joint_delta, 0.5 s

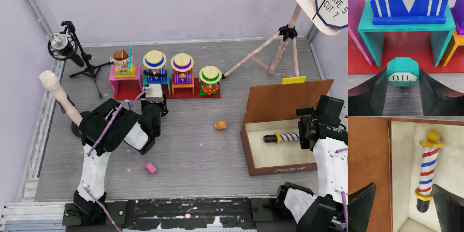R joints -20 56 36 -32 9 66, 250 -392 116, 52 -35 -78, -85 -12 -52, 77. L joints -36 122 40 73 -34 -4, 430 112 47, 99 -2 -13, -2 -100 -3, 40. Camera -167 13 957, 49 3 -87, -2 -100 -4

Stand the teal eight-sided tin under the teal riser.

R499509486523496505501 L500502510525500506460
